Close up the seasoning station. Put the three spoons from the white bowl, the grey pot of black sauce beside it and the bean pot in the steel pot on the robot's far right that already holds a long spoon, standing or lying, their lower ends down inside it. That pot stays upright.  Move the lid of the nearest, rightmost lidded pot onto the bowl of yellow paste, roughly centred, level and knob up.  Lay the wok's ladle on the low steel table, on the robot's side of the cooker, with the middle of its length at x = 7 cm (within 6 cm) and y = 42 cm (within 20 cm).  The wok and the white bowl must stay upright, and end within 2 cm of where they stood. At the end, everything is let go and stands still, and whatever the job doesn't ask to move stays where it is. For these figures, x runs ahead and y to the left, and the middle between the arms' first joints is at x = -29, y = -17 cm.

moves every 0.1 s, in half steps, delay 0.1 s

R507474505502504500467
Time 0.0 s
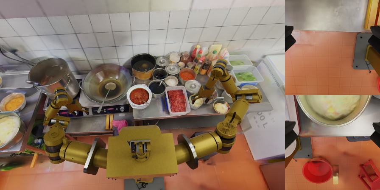C559 R609768391502600499600498505091e655715374 L371791377501600501600499509092e335744347

R517452509502510498467
R530450526507520497476
R542458538511530498495e527450482
R550462539511534498500e535448474
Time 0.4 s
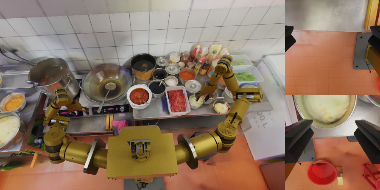C559 R612760395502600503600498494056e654710375 L371791377501600501600499509092e335744347

R558460539511534496500
R552460540511534496500
R550464539511534496500
R548464539511532498500e515462482
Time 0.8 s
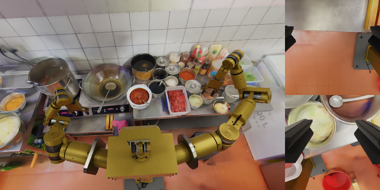C559 R622751404505599510595498468057e659702371 L371791377501600501600499509092e335744347

R550464539509532497500e516458480
R554460538509534495500
R550462537511534498500
R527480519506518499500
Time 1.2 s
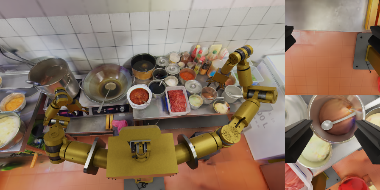C559 R633743414510598516583501445057e661696369 L371791377501600501600499509092e335744347

R508496501
R505504497
R505504497
R505504497
R505504497
R502504498
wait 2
R500504498500504500500e500502502
R500512500499516504500e499512504
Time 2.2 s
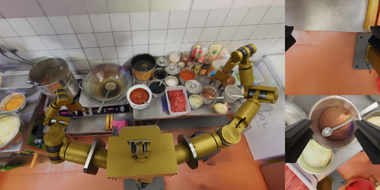C559 R635741415511598517580502440057e661695369 L371791377501600501600499509092e335744347

R498524500496530510500e499522506
R498536498496540513500e499532506
R501546496496550513500e501542504
R505552495493558515500e502546502
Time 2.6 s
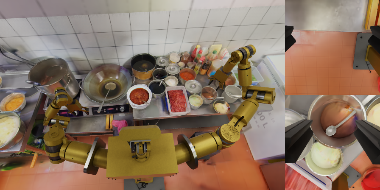C559 R634746415507599513562506422057e661699370 L371791377501600501600499509092e335744347

R510556492492562513500e504548501
R514556488490564510500e505546497
R517554487490562510500e505544495
R517548487492556509500e507542493
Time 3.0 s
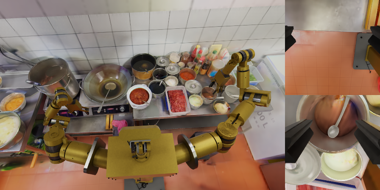C559 R636757414501600506517506402057e661709370 L371791377501600501600499509092e335744347

R517542487493548505500e505534493
R516532489493536503500e505524493
R510520492496520501500e503514496
R505508497498508500500e500506498
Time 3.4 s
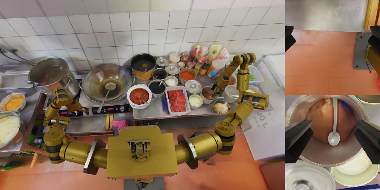C559 R639764412498600502485501401057e662715369 L371791377501600501600499509092e335744347

hold
hold
hold
hold
R500512500500500500464
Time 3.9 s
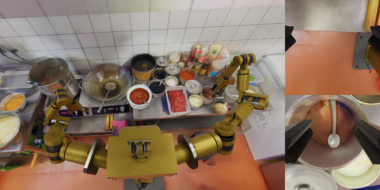C559 R640765412499600501483501401057e662716369 L371791377501600501600499509092e335744347

R498524500500500500464
R501520496498500500475
R503522496498500500494e520490481
R500526498e525488476
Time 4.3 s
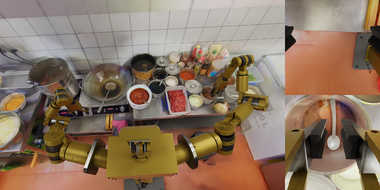C559 R639769412498600501483500401019e664717367 L371791377501600501600499509092e335744347

R509528494
R504520499
R503522496
R500526498
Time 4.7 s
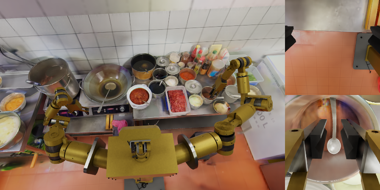C559 R639773412498600501483501402020e667716364 L371791377501600501600499509092e335744347

R503528496
R503522496e513494486
R502522498e513492486
R504526499
